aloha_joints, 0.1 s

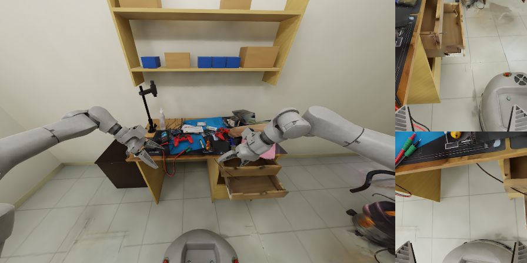R joints -17 -76 -34 -125 157 -45 -63, 442 -150 164, 24 36 -90, 5 -93 -36, 119. L joints 7 76 48 -93 -31 8 -78, 483 239 164, 0 -64 -77, -100 0 0, 119. Base. Camera 58 25 647, 81 -1 -58, 0 -100 0
[0.121, 1.322, 0.843, -1.620, -0.535, 0.134, -1.364, 0.99, -0.305, -1.322, -0.589, -2.189, 2.734, -0.787, -1.104, 0.99, 0.000, 0.000, 0.000]

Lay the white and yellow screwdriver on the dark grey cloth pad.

[0.121, 1.322, 0.843, -1.620, -0.535, 0.135, -1.365, 0.99, -0.306, -1.322, -0.589, -2.189, 2.734, -0.787, -1.104, 0.99, 0.009, 0.003, 0.000]
